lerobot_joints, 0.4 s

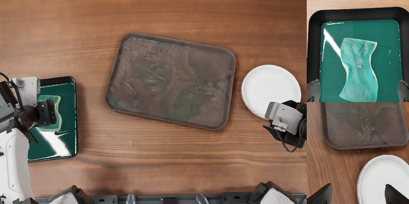R joints -37 66 49 -66 -42 -109, 221 -276 168, 47 47 -74, 87 -36 32, 56. L joints 28 73 44 -33 8 22, 278 369 118, 48 8 -87, 8 -100 -5, 79. Camera 27 29 915, 31 1 -95, -2 -100 -2
{"right_j1.pos": -37.4, "right_j2.pos": 66.4, "right_j3.pos": 49.1, "right_j4.pos": -65.8, "right_j5.pos": -41.7, "right_j6.pos": -108.9, "right_grip.pos": 59, "left_j1.pos": 28.0, "left_j2.pos": 72.5, "left_j3.pos": 44.4, "left_j4.pos": -33.5, "left_j5.pos": 8.0, "left_j6.pos": 22.2, "left_grip.pos": 84}

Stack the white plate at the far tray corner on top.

{"right_j1.pos": -38.0, "right_j2.pos": 64.7, "right_j3.pos": 51.7, "right_j4.pos": -67.7, "right_j5.pos": -41.6, "right_j6.pos": -109.1, "right_grip.pos": 60, "left_j1.pos": 28.6, "left_j2.pos": 71.3, "left_j3.pos": 46.1, "left_j4.pos": -34.0, "left_j5.pos": 8.6, "left_j6.pos": 23.1, "left_grip.pos": 84}
